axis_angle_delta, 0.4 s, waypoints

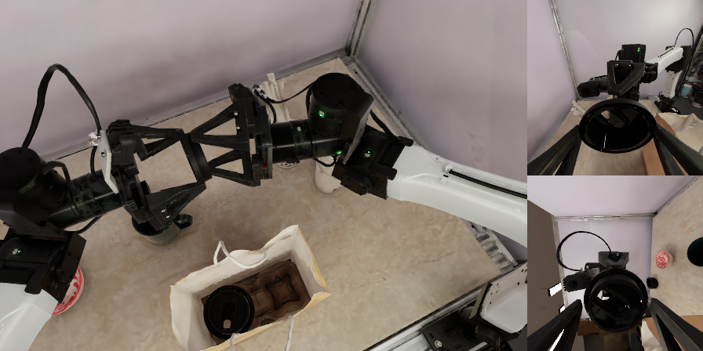R 402 -29 346, 29 96 -2, -2 -2 -100, 89. L 401 5 346, 0 -100 -2, -100 0 2, 90. Camera 153 -1 762, 39 -18 -90, -42 -91 0

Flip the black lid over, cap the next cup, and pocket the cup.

right position: -0.1 -0.1 0.1; rotation: 0.79 0.19 -0.58 0.3; gripper: 7.6
left rotation: -0.41 -0.58 -0.70 0.1; gripper: 8.6
